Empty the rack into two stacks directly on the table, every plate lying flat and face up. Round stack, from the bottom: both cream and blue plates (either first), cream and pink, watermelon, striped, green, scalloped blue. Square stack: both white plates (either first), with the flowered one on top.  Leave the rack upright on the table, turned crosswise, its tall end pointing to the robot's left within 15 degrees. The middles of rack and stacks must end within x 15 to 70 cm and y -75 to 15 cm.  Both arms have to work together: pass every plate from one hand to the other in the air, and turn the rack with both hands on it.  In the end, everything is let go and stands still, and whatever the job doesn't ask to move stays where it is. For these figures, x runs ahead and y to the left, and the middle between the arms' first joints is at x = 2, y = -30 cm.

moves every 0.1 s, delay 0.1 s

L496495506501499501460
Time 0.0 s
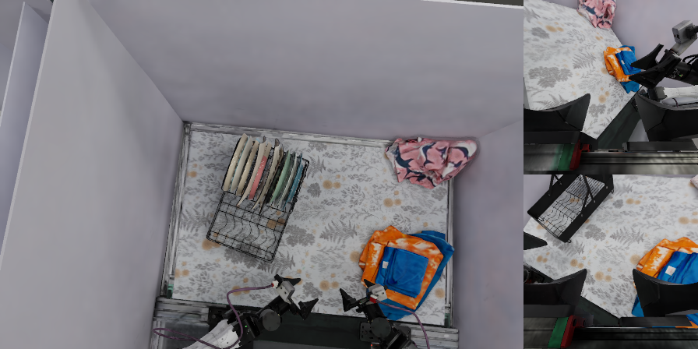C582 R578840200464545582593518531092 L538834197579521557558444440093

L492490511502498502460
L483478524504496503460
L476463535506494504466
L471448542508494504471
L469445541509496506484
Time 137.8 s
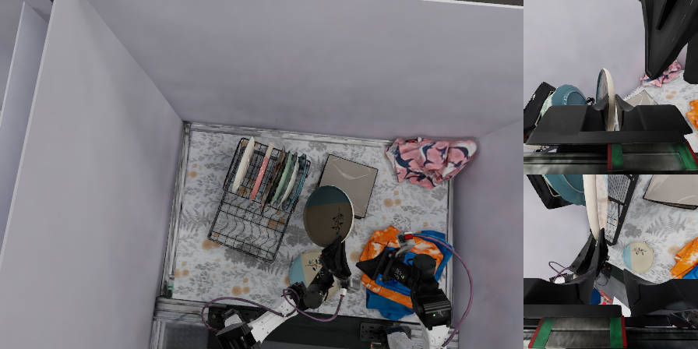C582 R576795223438563547571570501055 L562802235554471579577555468012

R500503503 L478540438507495524490
R500504502 L474539442508494524490
R500502501 L473540445507494524490
L477536458506494522490
L482534470505495521490
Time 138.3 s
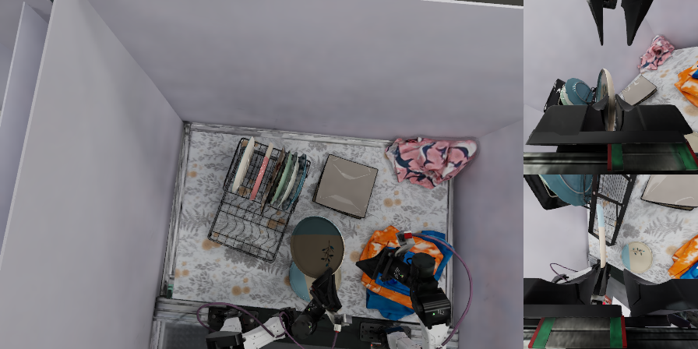C582 R576796224439564546572569500055 L554811210557474578567569474012

L489528486504495519490
L495525495503497517490
L500525499502498517490
L504526498502501517490
L506527498502502518490
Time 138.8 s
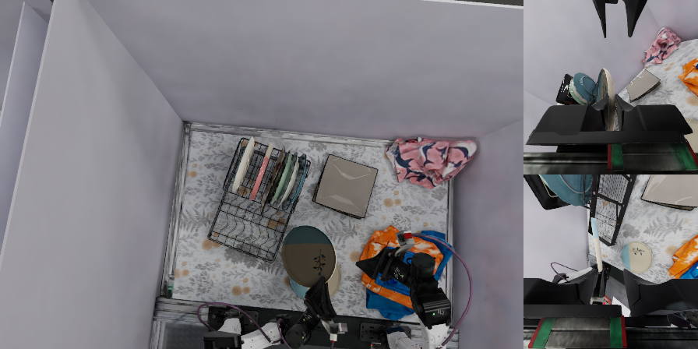C582 R576796224439564546572569500055 L550811208552473581568570479012

L507527497502503518490
L508526497501503517490
L509521497501503514490
L509516497501503512490
L508512497501503509490
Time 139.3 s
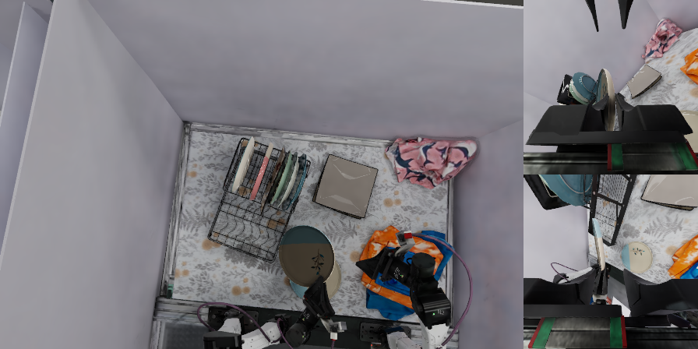C582 R576796224439564546572569500055 L550815207554477581562576480012

L507510498500502507490
L504508499500501505490
L502505501
L500503501
L499501502
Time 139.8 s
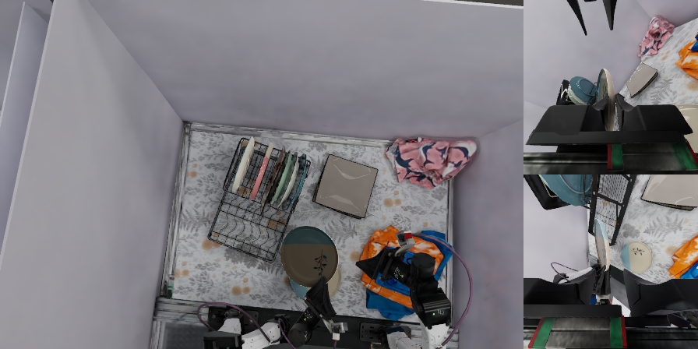C582 R576796224439564546572569500055 L552817206558480579555581479012

L499501502
L499500502
L499500502
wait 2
L498499501
L498499501
L498498501
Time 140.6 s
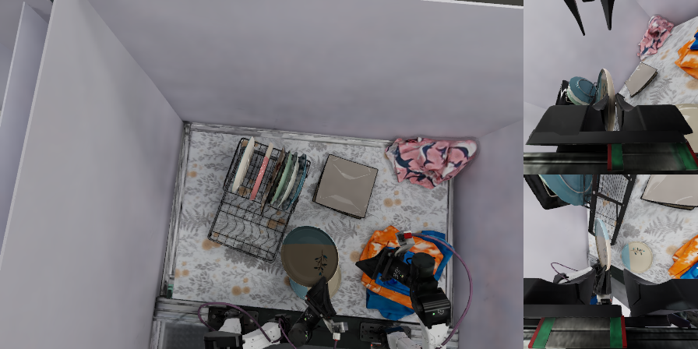C582 R576796224439564546572569500055 L552818206558481579555581479012

L498498501
R496505502500499501500 L498498501
R493509504500498502500 L498498501
R487517507500496504500 L499498501
R482518509502495505500
R478518510503494506500
R476514510505495507500
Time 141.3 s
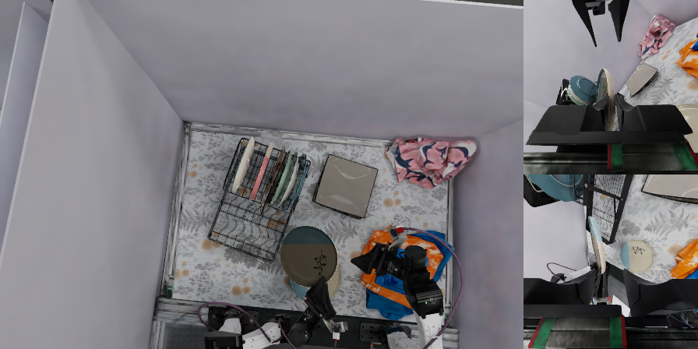C582 R573806226436566539571570499055 L551818207557480579556580479012

R479505509506496507500
R483500508506498506500
R487491505506499505500
R490490503505500504500
R485494500504500503500
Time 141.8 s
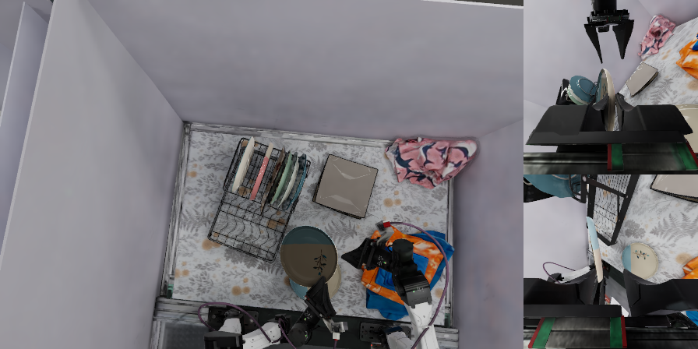C582 R567811228431562538568573503055 L551818207557480579556580479012

R480500498503500502500
R473505497503501502500
R471506499503502501500
R476503502505504501500
R481498505506505501500
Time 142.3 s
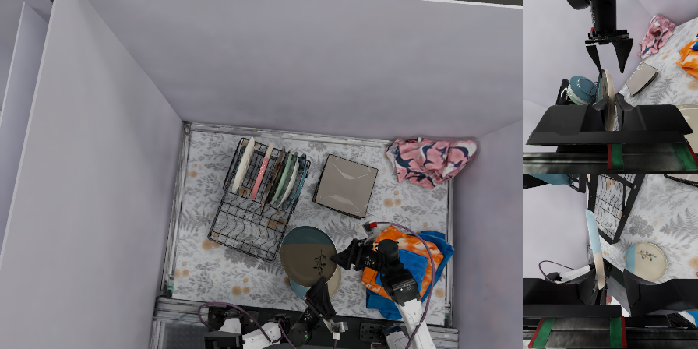C582 R557818226429562533567574505055 L551818207557480579556580479012

R490494507506506501500
R497490507505505501500
R500488506505505501460
R502488504505504500460
R502489504504504500460
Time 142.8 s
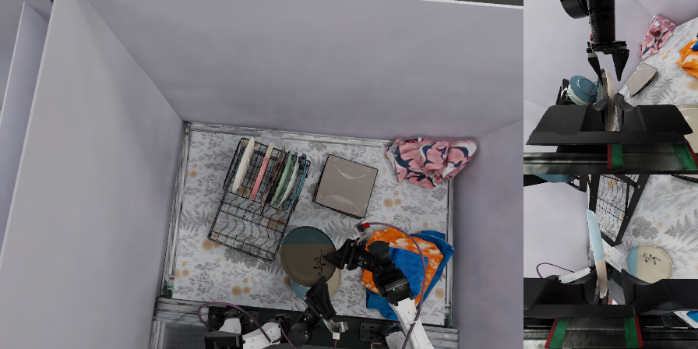C582 R553818227428560535565576506017 L552818207558481579555581479013

R505493503503505499482 L498497500
R505493503503504499484 L498497500
R505494503504503498485 L498498500
R504497503504502498486
R503498503503502497490 L498501501
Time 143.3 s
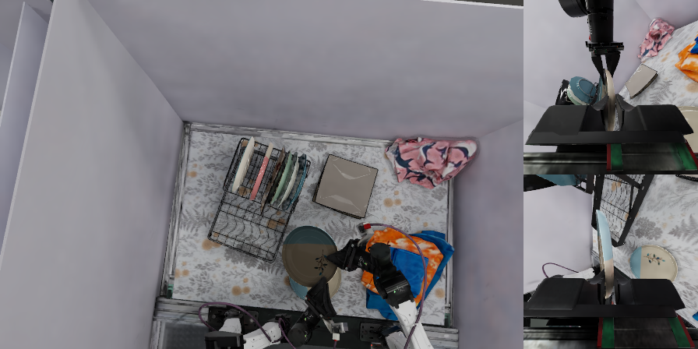C582 R554816226428559537564576504014 L552817206558479578557579479013

R503500503503501498490 L498502501
R503500503503501498490 L498502501
R503500503 L498502501
R502500502 L498502501
R501500502 L498503501
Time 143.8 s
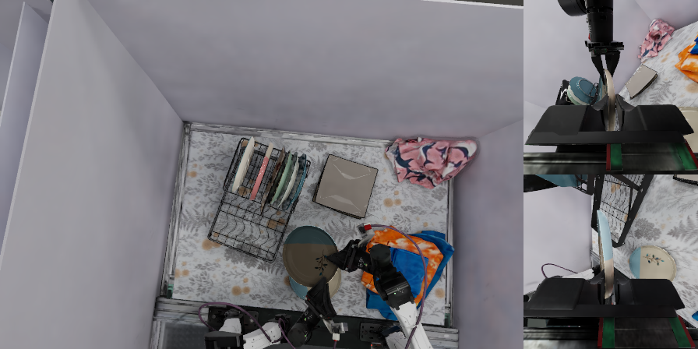C582 R554816226429559538565576504014 L552817206558479578557579479013

R501501502 L499503501
R501501502 L499502501
R501501502 L499502501
R501501502 L499502500
R501500502 L499502500
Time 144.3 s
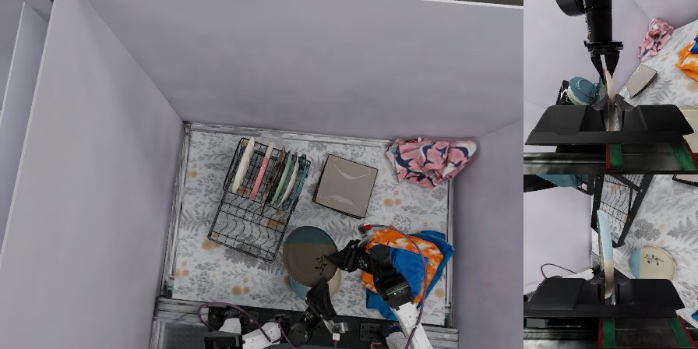C582 R554816226429559538566575505014 L552817206559479578556580479013

R501500502 L499502501
R501500502 L499502501
R501500502 L499502501
R501500502
R501500502 L499502500
R501500502
R501500502 L499502500
L499502501499499500538
L499502501499499500538
L499501501499500499533
R493493496496498506490 L501499499498502496500
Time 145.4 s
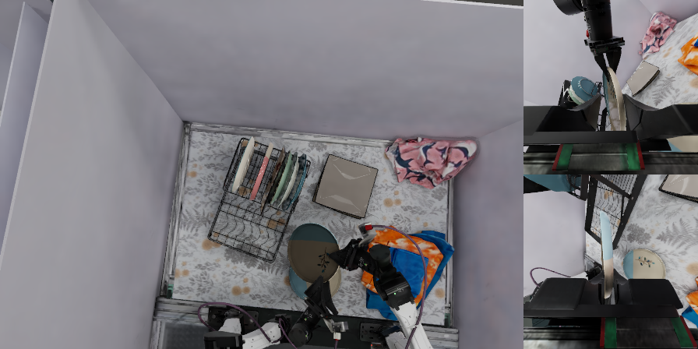C582 R557818229435563543572569506013 L551818207558482580552583481051

R490491493495497508490 L501497499498502495500
R490491493495497508490 L502497498498502495500
R490491493496497508490 L501497499498502495500
R490491493496497508490 L501498499499502495500
R490492493496497507490 L502498499499501497500
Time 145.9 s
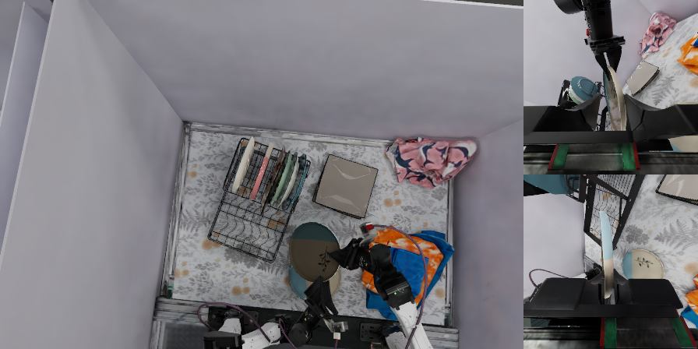C582 R557818229435563543571570505013 L551818207557481580555581480051

R490493493497496506490 L507499493
R490493494498496505490 L512500488
R492497493498494505490 L521497478500501500500
R495500494499492504490 L530497470499501501500
R499508493498487504490 L529492478496501501484
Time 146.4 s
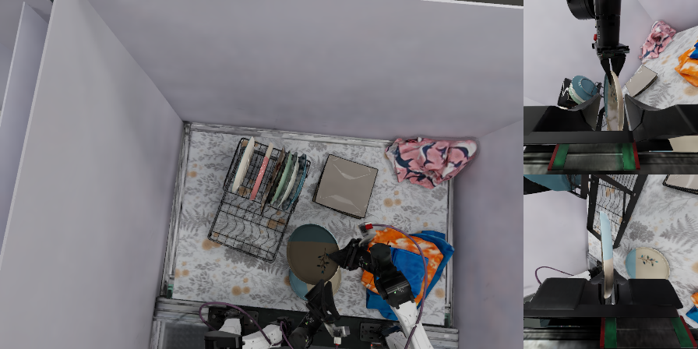C582 R555818227431561538567574505013 L555813202556478579561576478051

R503516492498482503490 L522486491493500499484
R506525490498477503490 L507477514488498496488
R507530485497473503490 L497474529484499494500
R507533479496470504490 L483474542482499493500
R506533473495469505490 L476477546481501493500
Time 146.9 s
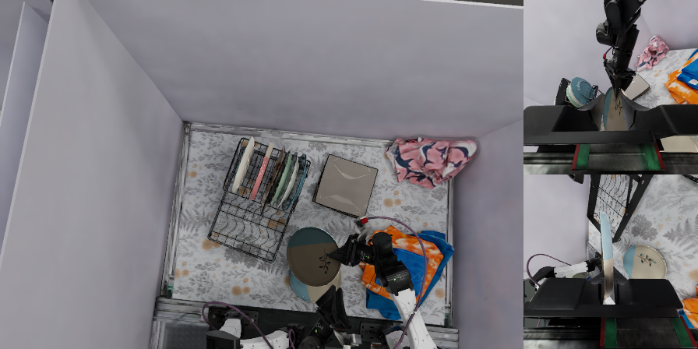C582 R557826228422559522562577516013 L555797205550479584574561471035

R505532469495468506490 L474490543482505495500
R505529467495468508490 L475501541482508499500
R504527465495468510490 L473510540481509501500
R504525464494468511490 L472511539481509501500
R504524462493470512490 L470511536481510500500
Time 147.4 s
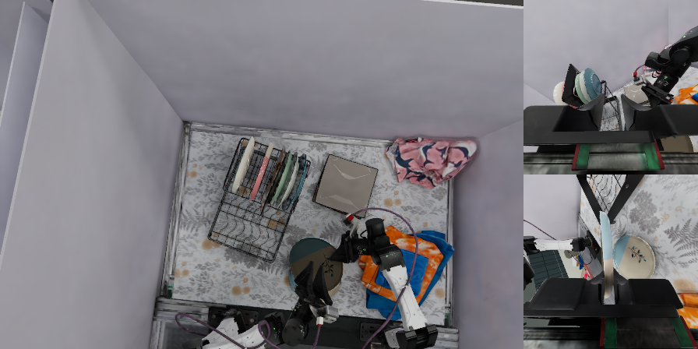C582 R559842223418557494552578534013 L536784225542484589585540467035

R503523460491472513490 L468513533481510500500
R503522461490477512490 L466514532480510500500
R502520463488482510490 L466513530479510499500
R500512468488489509490 L465513530479510497500
R499504470488494508490 L465514529478511496500
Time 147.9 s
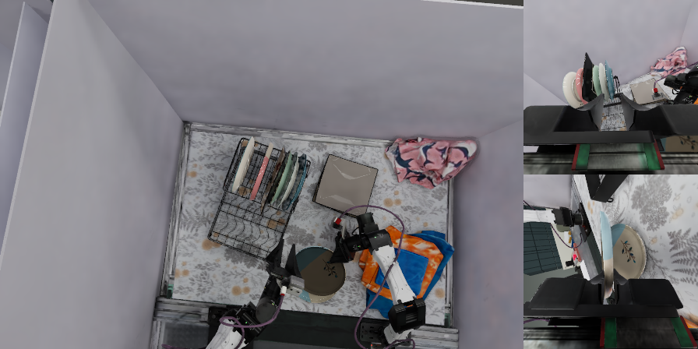C582 R561857220420553474537579549013 L512777241539492592590526465035

R498495471486497507490 L465518530477511495500
R498491471485498506490 L467521533475511494500
R498489472484499505490 L468528535473511493500
R498488472484499504490 L468531537472511491500
R498488472483499504490 L474539538471511489500
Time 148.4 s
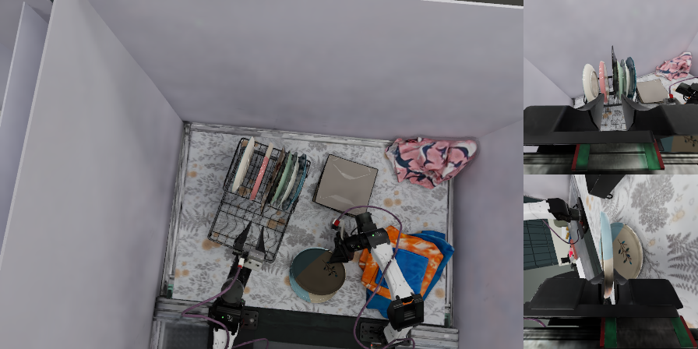C582 R561859219419552473534579551013 L489773255536503593593510464035

R498488472483499504490 L480544539471511488500
R499489473483500503490 L496546536475511489500
R500490475483500502490 L506544533478510491500
R501491478485500500490 L513536523484508494500
R502492483488500499490 L513526516489506496500
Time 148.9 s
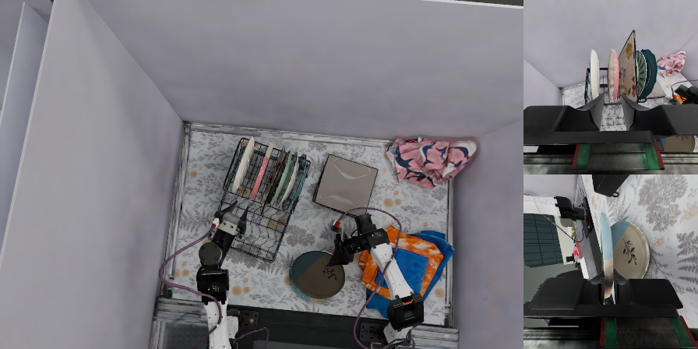C582 R560857216417547470530583547013 L482782270542519589591491459035

R502494487490500498490 L511520508492505497500
R502496489492500498490 L510516504494504498500
R502498492494500498490 L509516504494504499500
R502499495496500498490 L508516504494504499500
R501500497 L507516504495504500500
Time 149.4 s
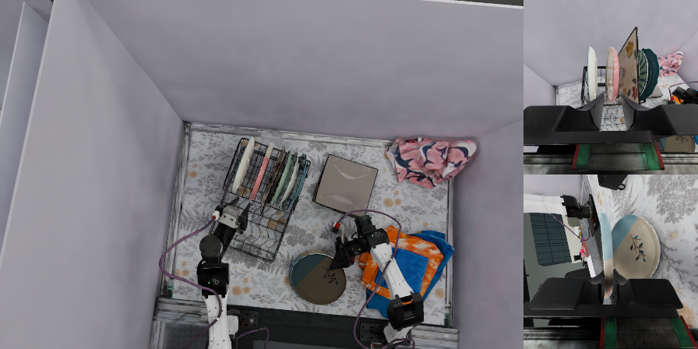C582 R561856213417545466530587540013 L483783271542520588591488459035

L507516504495504500500
L506515504495504500500
L505513503495503500500
L503508501497502500500
L501502499
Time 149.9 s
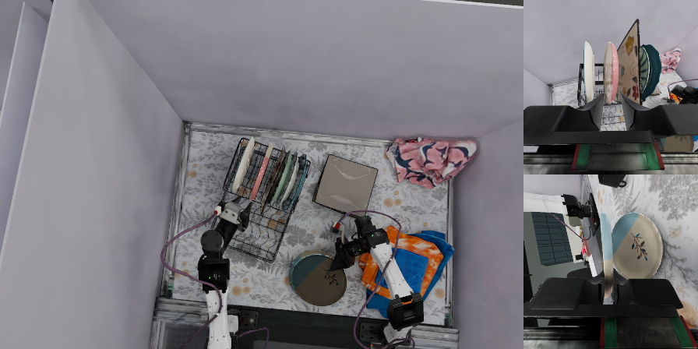C582 R561856213417544466531587539013 L485787272545524586589485457035

L501498498
L500497498
L499497498
L499497498
L499497498
L499497499
L499497498
L499497499
L499497499
R497505499500498498490 L502498503
R494508496498495496490 L505499507
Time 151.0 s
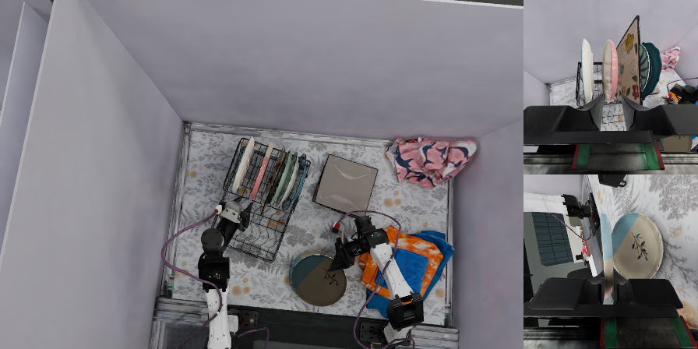C582 R561856212417544466531587538013 L485787272546524586589485457035

R492517495498494495490 L510501514
R493523495498493494490 L513503521
R499526499500495494490 L511504526
R504527504503497495490 L508509530
R507528509506498495490 L505511531499496500500
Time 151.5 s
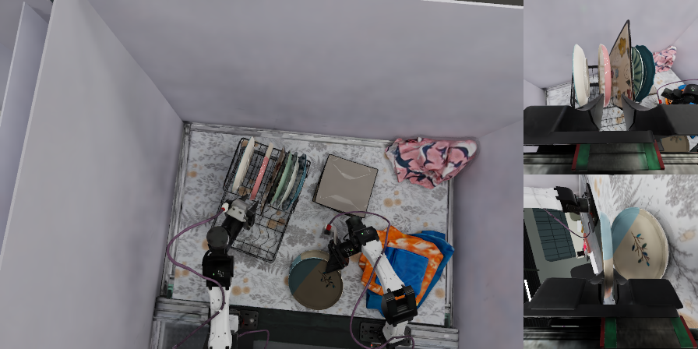C582 R557863210421545458532588534013 L491787275549523584587486453035

R509529510507498495490 L505509531500496500500
R510531508507499494490 L507507533500496500500
R511535508507499494490 L509507534501497499500
R512540509509498492521 L508508532500497499500
R512545511513497490521 L507509529500497499500
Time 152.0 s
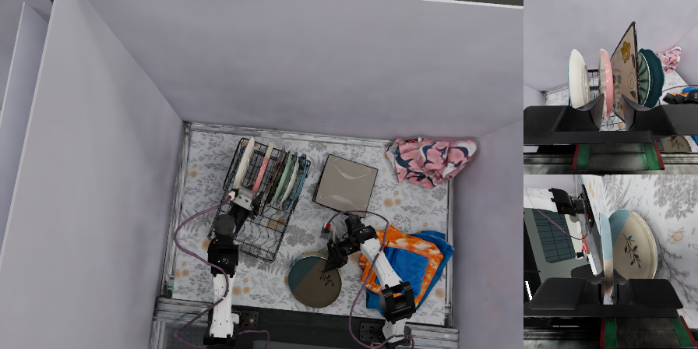C582 R557867211420544459533589532013 L494789283548524584587487453035

R513545512516496489519 L503507522500496499500
R513539510516496488500 L501504516500496498500
R515525514513497489500 L499502513500496498500
R517515517512497491500 L498502512500496498500
R522502523511497492500 L498502512500497498465
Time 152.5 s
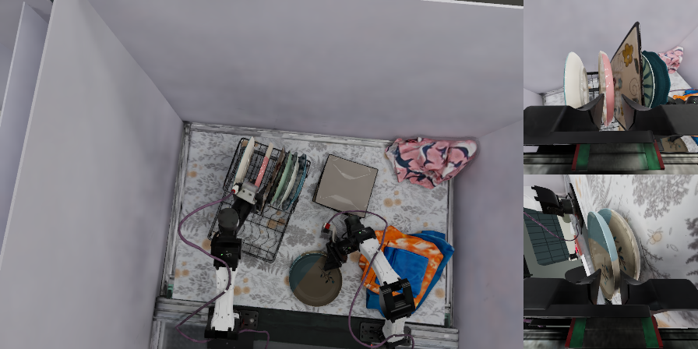C582 R559874212422550461536585537033 L495790285548524584588487454035

R527493529510496492500 L499504511500497499465
R533484534510496492500 L500504510500497499478
R537480533509496492500 L501504508500499500488
R536481523507496492500 L502504507500500500487
R533484516506495492500 L502504507500500500487
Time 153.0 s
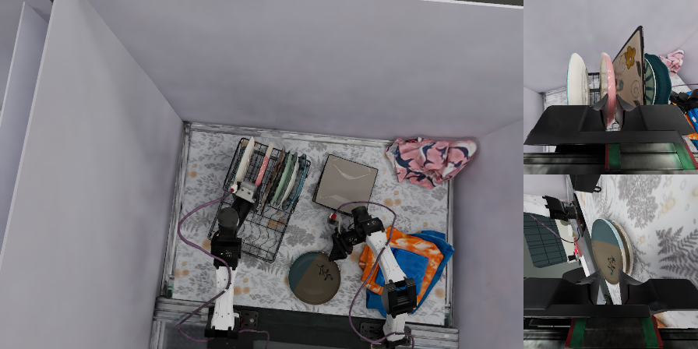C582 R564863224421551467537583541033 L495790287546524585589485456014

R527499507505494491500 L501501504
R522511503505493491500 L500497503
R519518501505493490500 L501487501
R518520503507493491500 L500477499
R517520505508494491500 L499464495501500502490
